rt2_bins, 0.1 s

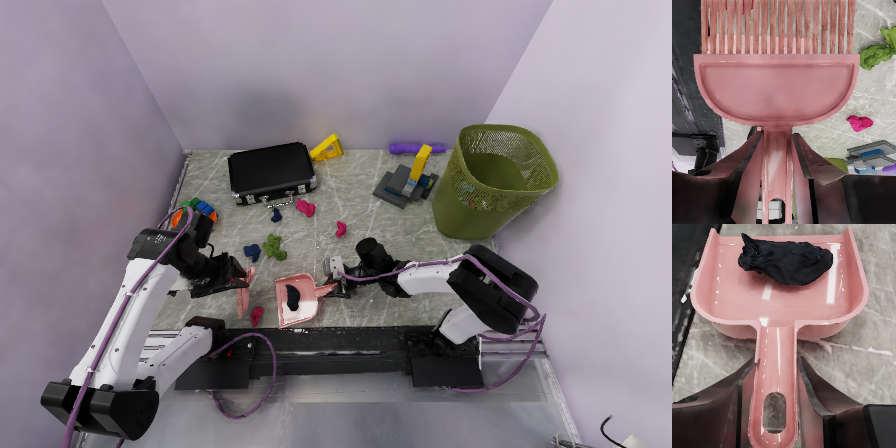R 140 13 52, -14 90 -41, 99 16 3, 26. L 127 221 173, 5 -20 -98, 98 20 0, 22. Camera -122 7 858, 52 -3 -86, -2 -100 2

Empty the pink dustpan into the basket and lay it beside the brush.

0 128 128 128 128 128 128 255 128 128 128 128 128 128 255
